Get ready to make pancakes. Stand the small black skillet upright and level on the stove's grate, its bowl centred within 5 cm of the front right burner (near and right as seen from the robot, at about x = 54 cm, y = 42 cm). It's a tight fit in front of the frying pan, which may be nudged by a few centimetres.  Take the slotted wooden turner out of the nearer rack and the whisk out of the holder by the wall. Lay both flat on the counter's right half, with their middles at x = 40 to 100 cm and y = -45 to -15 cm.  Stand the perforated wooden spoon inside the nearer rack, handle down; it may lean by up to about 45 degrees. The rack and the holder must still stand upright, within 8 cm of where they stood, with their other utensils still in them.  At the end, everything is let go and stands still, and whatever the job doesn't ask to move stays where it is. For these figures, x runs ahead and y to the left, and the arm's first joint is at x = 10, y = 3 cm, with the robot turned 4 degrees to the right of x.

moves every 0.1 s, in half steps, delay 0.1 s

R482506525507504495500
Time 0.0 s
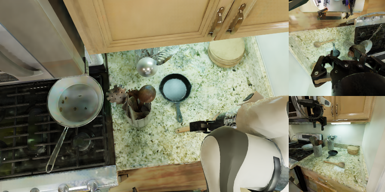C572 R545678281477597510403477499088e539614156

R466510550517508489500
R450516571525512484500
R459516555518510487500
R458518557519512485500
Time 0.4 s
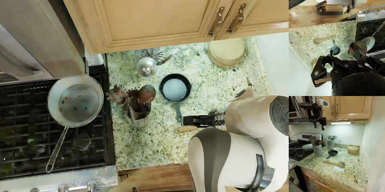C572 R541679288482597517402481500088e538614157

R461516563522514485500
R457518575526514482500
R470514556520512484500
R469516558522512485500
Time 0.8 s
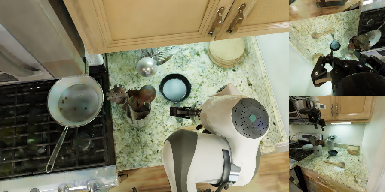C572 R533681297489595528401487504088e536613158

R467514566525512484500
R462516575528514481500
R471514557520512484500
R472516560520512484500
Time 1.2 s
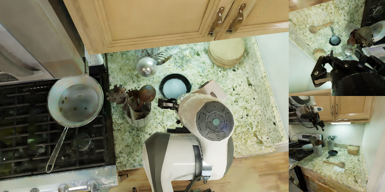C572 R526683306497592539400494508088e533612162

R474512570525514484500
R468512580528514481500
R476512562521510486500
R472514564523510487500
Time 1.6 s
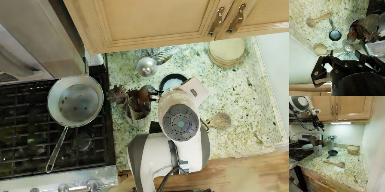C572 R520685315506587548401500513088e529611167

R472510573525510486500
R466510584528512486500
R471508571522508489500
R467506578523506492500
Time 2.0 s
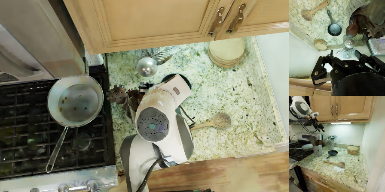C572 R515688324515581557402505518088e523610174

R467500587524506493500
R462500595527506492500
R458504603527502496500
R456504608526500498500
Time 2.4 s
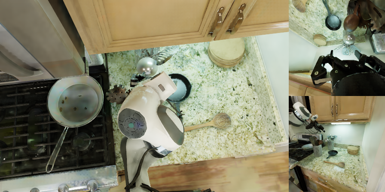C572 R510689334521572566403509521088e519609183

R463502594521498502500
R463502598522496505500
R463502603523492508500
R471500584519494508500
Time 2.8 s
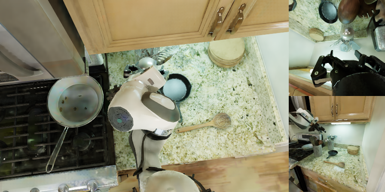C572 R504691345522564574403509522088e520610196

R474508590517492511500
R476512596519492510500
R480512584518492509500
R479522589518492509500
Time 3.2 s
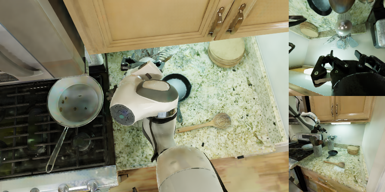C572 R500694356517557580402504518088e528611208

R479530593519492510500
R477534594519492510500
R481526574514494508500
R489526567510496507500
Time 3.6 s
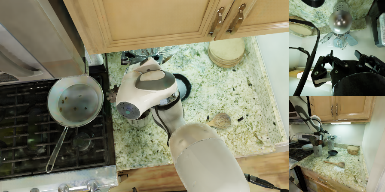C572 R498698366511551585401500513088e537616221

R496520562507498504500
R499514556508500502500
R499512552506500501500
R499510545
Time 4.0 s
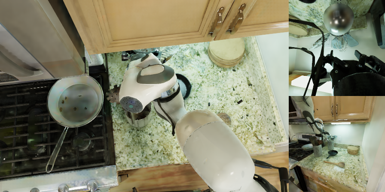C572 R498703373509549586401497512088e542621229

R499508540
R501506537
R503504533
R502502530
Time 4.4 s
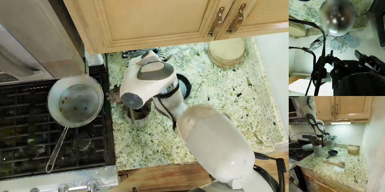C572 R497706376509549587401496512088e543624233

R502502530505500498500
R502500526505500498500
R502498522
R504494518
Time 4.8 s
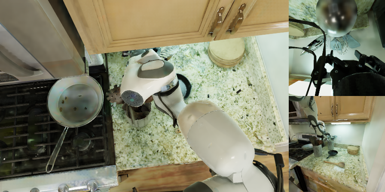C572 R497707379508549587401495512088e544626236

R503492515
R504490514
R501492510
R502494505
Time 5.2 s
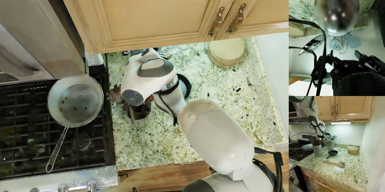C572 R497707380508548587401496512088e544626237

hold
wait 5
R504514522
R508526545
R509536564
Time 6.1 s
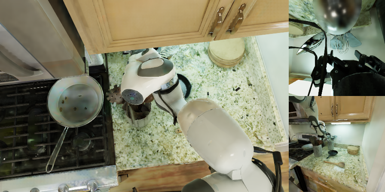C572 R498706382509547588401496512088e544627238

R506542569
R502534556
R498526546
R497518539
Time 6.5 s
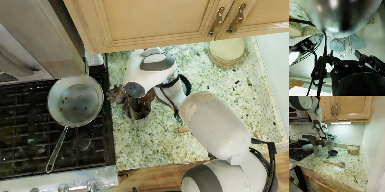C572 R500711389509547588401495513088e546633244

R499512536
R500512534
R499508527499498497460
R499504518499498497460
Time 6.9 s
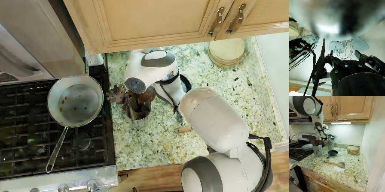C572 R500714394509547588401494513086e546637248

R499500511499498497460
R499498506499498497460
R500498504499498497460
R500498504499498497460
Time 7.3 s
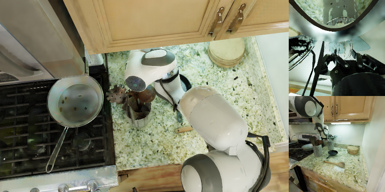C572 R499714395509547588401494513063e546639249

R500498504499498497460
R501500503499498497460
hold
hold
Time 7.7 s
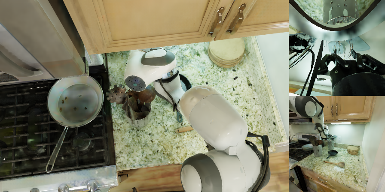C572 R499714395509547588401496512063e546639249

hold
hold
R504494502
R503488504
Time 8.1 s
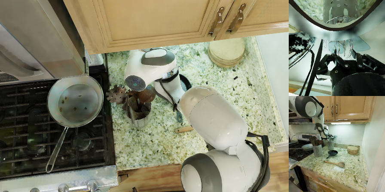C572 R499714395509547588401496512063e546639249

R503476506
R503468506
R501472503
R498480499
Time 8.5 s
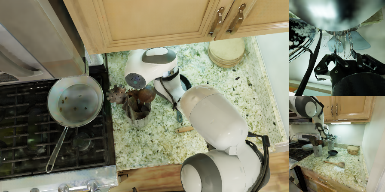C572 R500712397509547588401496513063e546639249

R498488495
R497492494
R498492492
R498492492
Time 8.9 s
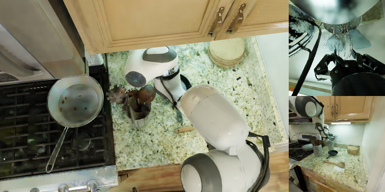C572 R500711398510547588401496513063e546639249

R498492492
R498494492
R498496492
R499498493
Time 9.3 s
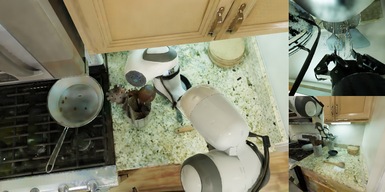C572 R500710397509547588401496512063e546639249

R502502492
R502504492
R502504492
R501504494
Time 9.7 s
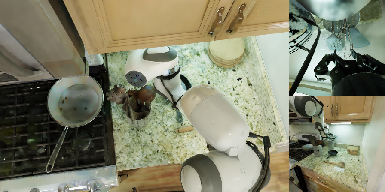C572 R500709397509547588401496512063e546639249

R500502496
hold
hold
hold
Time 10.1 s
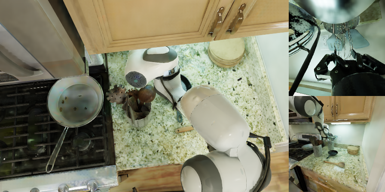C572 R500710396509547588401496512063e546638248

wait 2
R525478479510508510490
R546458457519516519490
R570448454521518529490
R585444457518518535490
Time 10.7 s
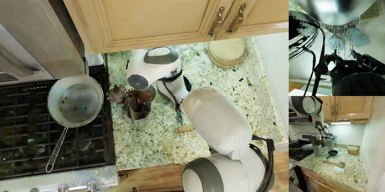C572 R503708394510545589402489516063e547636246

R571456470512512529490
R573466478508510532490
R576476486507510538490
R557482492504508530490
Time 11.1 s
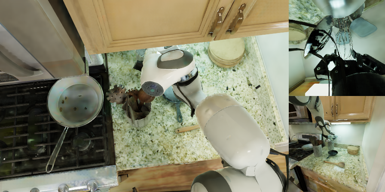C572 R515702390510542590407471523063e551630239

R562486495503510533490
R564486498502512538490
R572484502500516543490
R575484504498520546490
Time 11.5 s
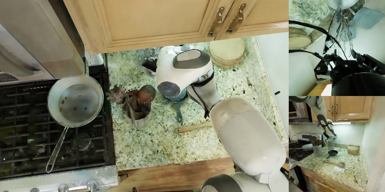C572 R526701388508544590416454530062e556629236

R576486507496522550490
R574486510496524550490
R575492509496526550490
R576498507496526550490e551522494
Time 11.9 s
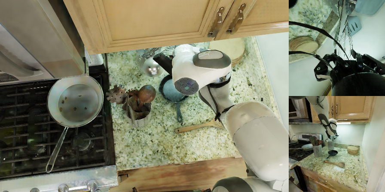C572 R539700386509549587434438542062e560629233

R577506501494528549490e550520491
R576514493494528549490
R572518484490528547490
R569518478489528546490
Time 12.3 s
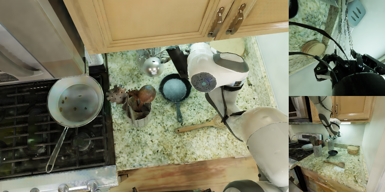C572 R553701384511554583458427553062e565629230

R569518473488528543490
R569518469485528540490
R546514477489518528490
R549518476488518523490
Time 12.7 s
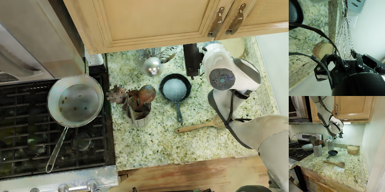C572 R565704380511562577484424563062e569629227

R554524477484522521490
R549524481483520518490
R555530478481522519490
R560536473477524522490
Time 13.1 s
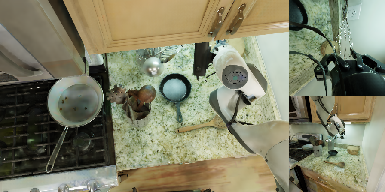C572 R574707375513569571500428570062e572629223

R549532481479518518490
R542538477478520520490e524516497
R537544474476524523490e521518502
R529558472472530526490
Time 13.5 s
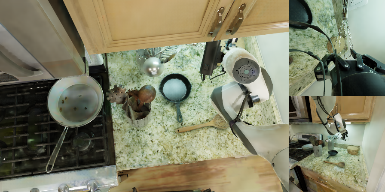C572 R583712370516578561516437576062e575629221

R523568469471532528490
R516576475472532530490
R511584479476534532490
R508564493484526525490e522534528
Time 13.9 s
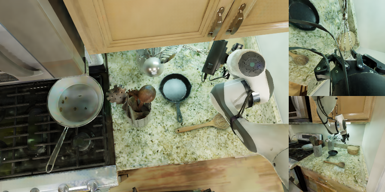C572 R587723362514588546536452580062e576630221

R508570498484528525490e520538534
R508576498481530526490
R504560505484524521490
R505566507480526524490
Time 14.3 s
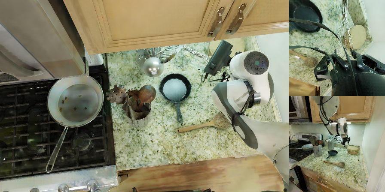C572 R589733357509593536552465578062e578633223

R508574507479530527490
R512584504474534531490
R512592507473536533490
R510594510475532530490
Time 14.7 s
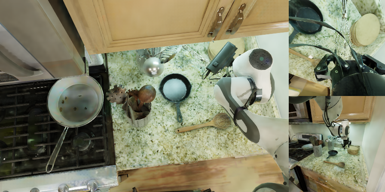C572 R591743353503597524567480572062e581638227

R505590516479526527490e520580561
R501580519481520522490e513572557
R498560521487514516490
R493548521491508509490
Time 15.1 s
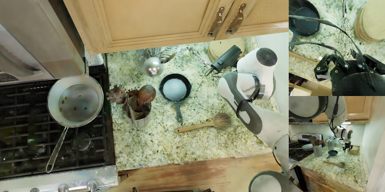C572 R594755352494599514577495563062e584646232

R491542520494504506490
R492540519494502506490
R493538517495502504490
R495536518
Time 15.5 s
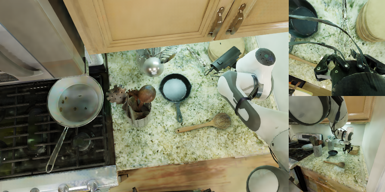C572 R593759352493599512579498562062e584649234

R493536517
R493534517
R495536518
R495532518
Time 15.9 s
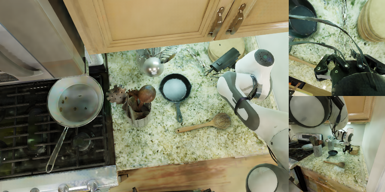C572 R593762352492599511579499561062e584651235

R497528519
R496522520
R498518521
R496518520
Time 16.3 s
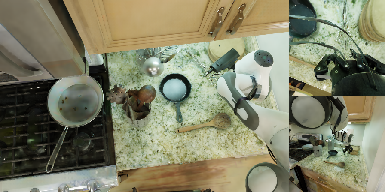C572 R593764352491599511579500561062e585652236

R497516519
R498514512
R502508505
R504502500
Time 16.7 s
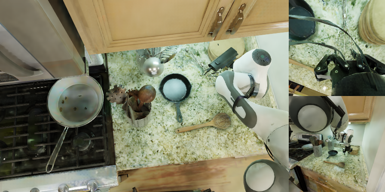C572 R592766355491599511579500561062e585654238

R505498496
R503496495
R501496494
R498496495
